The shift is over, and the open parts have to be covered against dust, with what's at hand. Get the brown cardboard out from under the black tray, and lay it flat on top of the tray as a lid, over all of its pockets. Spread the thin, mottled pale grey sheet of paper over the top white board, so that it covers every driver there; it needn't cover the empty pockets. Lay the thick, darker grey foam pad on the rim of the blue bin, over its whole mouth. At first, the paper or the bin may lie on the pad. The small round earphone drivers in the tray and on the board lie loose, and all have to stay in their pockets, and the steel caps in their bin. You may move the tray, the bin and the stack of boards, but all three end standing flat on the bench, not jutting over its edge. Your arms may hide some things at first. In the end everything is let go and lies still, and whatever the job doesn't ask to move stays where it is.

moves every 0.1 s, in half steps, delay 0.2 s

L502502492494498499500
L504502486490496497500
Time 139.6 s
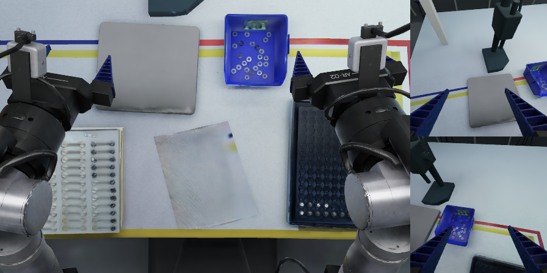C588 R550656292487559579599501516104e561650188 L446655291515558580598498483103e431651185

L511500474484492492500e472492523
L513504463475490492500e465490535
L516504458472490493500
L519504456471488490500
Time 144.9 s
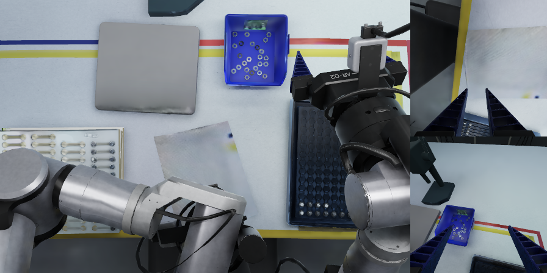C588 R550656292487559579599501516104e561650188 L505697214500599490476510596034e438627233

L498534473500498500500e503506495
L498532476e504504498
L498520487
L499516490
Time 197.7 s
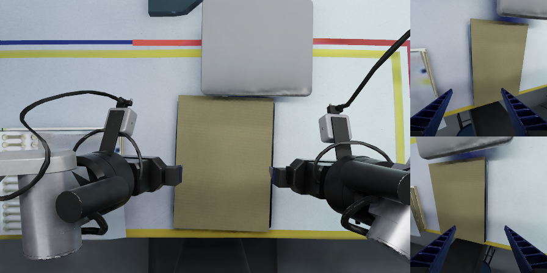C588 R539678240470594515595531497091e611614194 L476678241532594513595469497090e391598224

hold
hold
hold
hold
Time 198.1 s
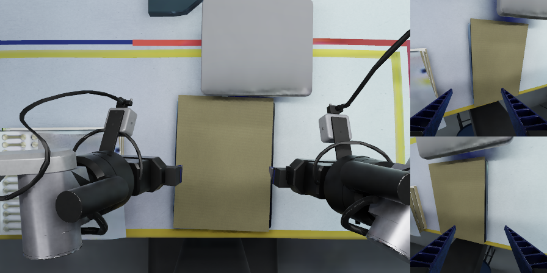C588 R539678240470594515595531497091e611614194 L477678241532594513595469497090e391598224

hold
hold
hold
hold
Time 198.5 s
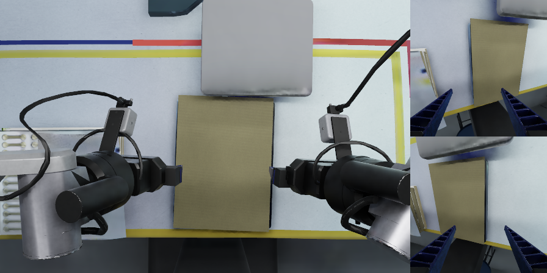C588 R539678240470594515595531497091e611614194 L477678241532594513595469497090e391598224

hold
hold
hold
hold
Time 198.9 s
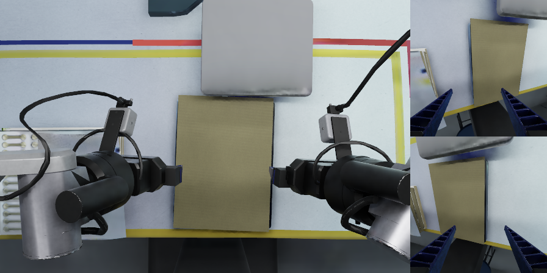C588 R539678240470594515595531497091e611614194 L477678241532594513595469497090e391598224

done
